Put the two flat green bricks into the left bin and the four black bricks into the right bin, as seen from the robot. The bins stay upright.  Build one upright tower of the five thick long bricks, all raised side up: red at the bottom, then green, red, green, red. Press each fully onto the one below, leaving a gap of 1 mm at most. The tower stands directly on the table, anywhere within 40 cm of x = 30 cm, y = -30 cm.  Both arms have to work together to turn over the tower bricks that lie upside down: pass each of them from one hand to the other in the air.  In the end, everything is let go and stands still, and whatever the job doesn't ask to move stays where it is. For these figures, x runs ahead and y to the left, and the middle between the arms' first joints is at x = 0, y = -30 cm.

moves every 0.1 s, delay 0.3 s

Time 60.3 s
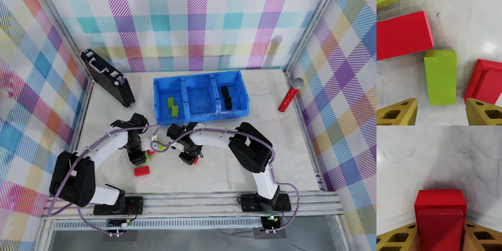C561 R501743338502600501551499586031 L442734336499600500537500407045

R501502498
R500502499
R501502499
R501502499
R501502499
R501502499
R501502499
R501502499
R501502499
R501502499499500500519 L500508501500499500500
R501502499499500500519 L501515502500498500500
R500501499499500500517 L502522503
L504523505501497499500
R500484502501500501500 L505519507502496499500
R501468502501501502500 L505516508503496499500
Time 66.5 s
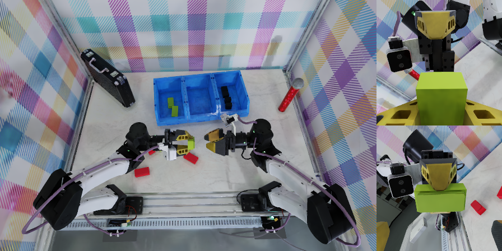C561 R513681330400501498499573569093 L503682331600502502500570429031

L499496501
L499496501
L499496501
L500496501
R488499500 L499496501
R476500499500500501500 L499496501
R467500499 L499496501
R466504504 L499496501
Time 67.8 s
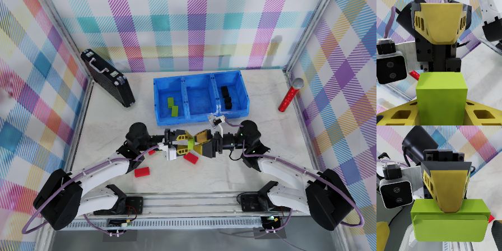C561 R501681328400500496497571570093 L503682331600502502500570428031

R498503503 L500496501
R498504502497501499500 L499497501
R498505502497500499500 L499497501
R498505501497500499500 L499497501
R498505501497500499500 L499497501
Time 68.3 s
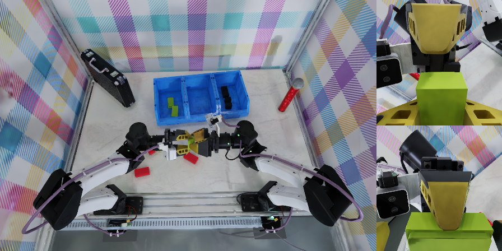C561 R499680329400499498498570571093 L503682331600502502500570428031

R498505501497500499500 L499497501
R498505501497499499500 L499497501
R498505500497499499500 L500497501
R498505500497499499500
R498505500497499499500
R498505500497499499500
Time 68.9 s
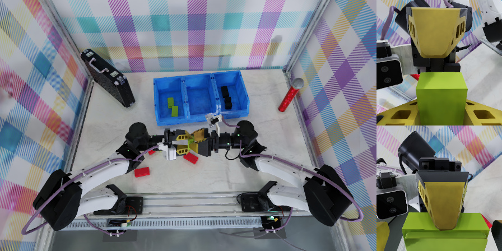C561 R499680330400499499499570571093 L503681330600501502501570429031

R498505500497499499500
R499504500497499499500
R499502499
hold
hold
R500501499499499500460
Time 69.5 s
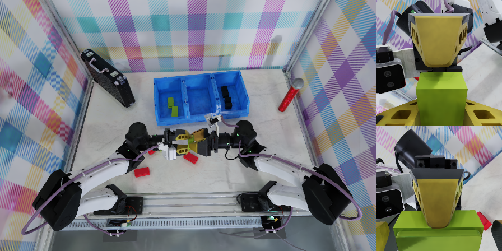C561 R499681330400500499499571570093 L503681330600501502501570429031

R500501499499499500460
R500501499499499500460
R500501499499500500460
R500502499499500500460
R500501499499500500460
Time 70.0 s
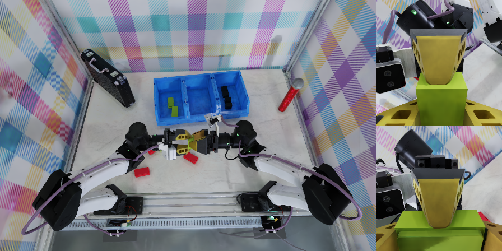C561 R499681330400500499499571570063 L503681331600501502501570429031

L500500500500500500528
L500500500500500500528
L500500500500500500524
hold
hold
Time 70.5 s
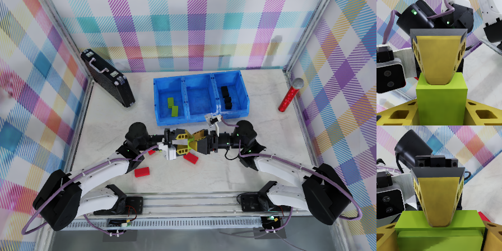C561 R499681330400500499499572570063 L503681331600501502501570429045

hold
L485502500
L471502500
R511505501496501498490 L454510497492495505500
R521509503491503496490 L446526492483492510500
R519521503478507490490 L451538489475488515500
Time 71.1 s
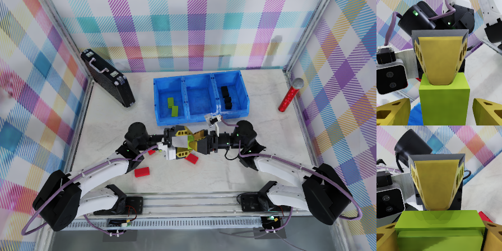C561 R499681330400500498499572569063 L501679331600500503503572430057

R514533503466510484490 L461552488467487519500
R504545504456513478490 L468565489460485524500
R500551509452518473490 L468568492458482528500
R498548510454521470490 L463565493459478533500
R500547512456524468490 L458564490460477537500
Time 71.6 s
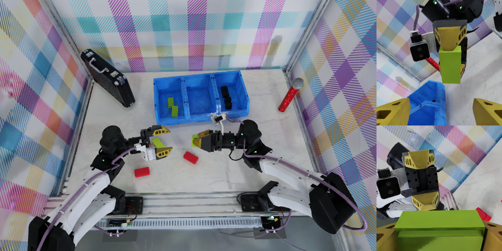C561 R503682332400506506508582557063 L483678330598507520511565425058

R503554512458526464490 L453568486461478542500
R506560511459527461490 L449569482461479546500
R509560509464528457490 L447569480462482550500
R511558508468528455490 L446568478463485552500
R514558506473527453490 L445564475466490553500
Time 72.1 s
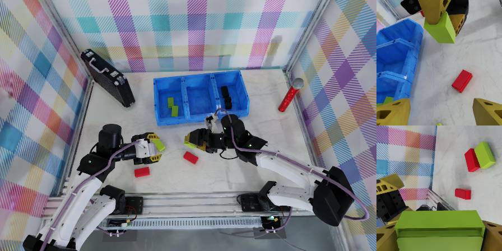C561 R498695336411543517545589507063 L470692331580549535517537409058

R518560504477526451490 L444559474469493553500
R523560500481521453490 L448556475473496547500
R526558496483517455490 L453553476477498541500
R529550492485512462490 L463549479483499530500
R529542490486508468490 L471549478486500522500
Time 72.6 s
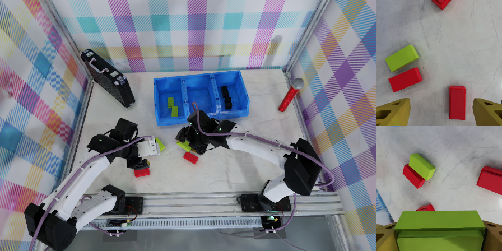C561 R492714342454587516579549462063 L453716328526595514520509402058

R528532488488505474490 L479544478489500514500
R525526488489503478490 L487537483492501509500
R523520488490502481490 L491525487494501505500
R521517488491501484490 L493518487493501505500
R522513488492501485490 L492514485492501505500
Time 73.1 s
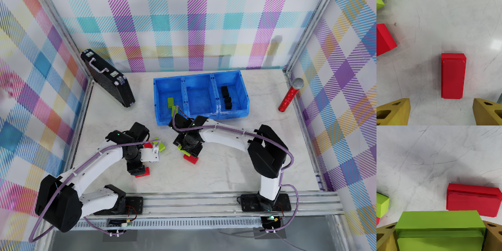C561 R494728343482598510585521451063 L445729325504600504520504402058

R521511488493501487490 L491513483491501505500
R520508488493501488490 L491512482491501505500
R520507488493501489490 L491512481491501505500
R520506489494500489490 L491512481491501505500
R519507488494500490490 L490512481491501505500
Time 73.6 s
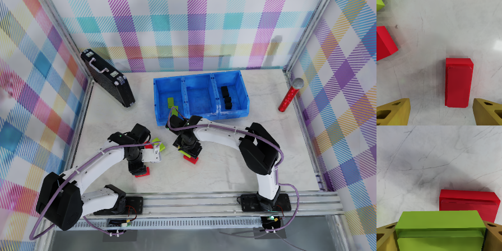C561 R494732342489599506586513450063 L446731327504600506520506402058

R519507489494500490490 L490512481491501505500
R519507489494500490490 L490512480491501505500
R519507489494500490490 L490512480491501505500
R519507489494500490490 L490512480491501505500
R519507489494500490490 L490512480491501505500
R518506489494500490490 L490512480491501505500
R516504491495500492490 L492510483492501504500
R512501493497500494490 L494507486493501504500
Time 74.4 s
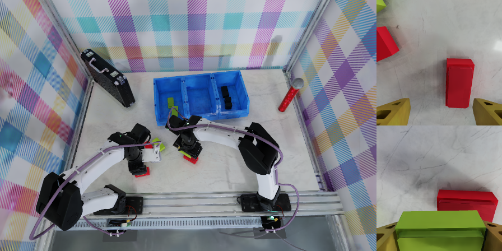C561 R495732342491599505586511450063 L446731327504600507520506402058

R510500495498500495490 L495503489495501503500
R509500495498500496490 L496502490495501502500
R509500495498500496490 L495502491495501502500
R508500495498500496490 L495502491495501502500
R508500495498500496490 L495502491496501502500
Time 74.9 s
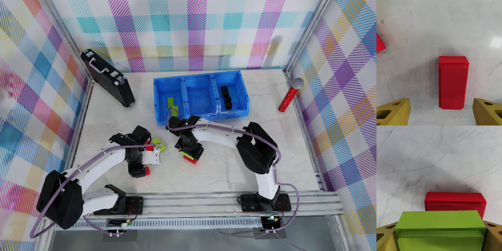C561 R497733341495600503586506449063 L445734325502600503520503402058

R508500495497500496490 L495502491496500502500
R508500495497500496490 L495502491496500502500
R508500495497500497490 L495502491496501502500
R509501494497500496490 L495501491496501502500
R509501494497500496490 L495501491496501502500
R509501494497500496490 L495501491496501502500
R509501494497500496490 L495501491496501502500
R509501494497500496490 L495501491496501502500
R507501495498500497490 L496501492496501502500
R505501497 L497501494497500501500
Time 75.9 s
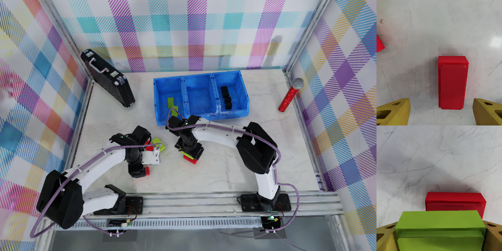C561 R497733341496600503586505449063 L445734324501600503520502402058

R503501498 L498501496
R502501499 L499501498
R502501499
R502501499
R502501499
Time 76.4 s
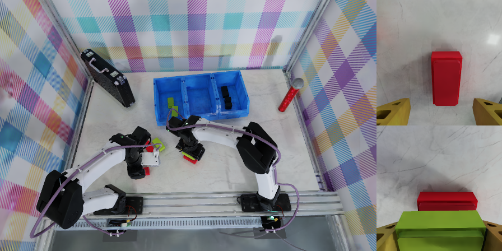C561 R499733340498600501586503449063 L444734322500600499519500402058

R502501498
R502503497
R502503497499501499490
R502504497
R502505496
R502506497499501498490
R502506497
R502505497
R502503497
R502502497
R502502497
R502502498
R502502498
